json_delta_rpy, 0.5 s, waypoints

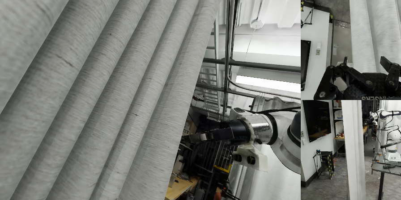R 408 25 490, 71 45 -54, -53 85 1, 87. Camera 231 449 456, 64 -74 21, -74 -53 41

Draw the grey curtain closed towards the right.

{"arm": {"position": {"x": 63.7, "y": 55.7, "z": 14.1}, "rotation": {"roll": 2.0, "pitch": -4.2, "yaw": 3.0}}}
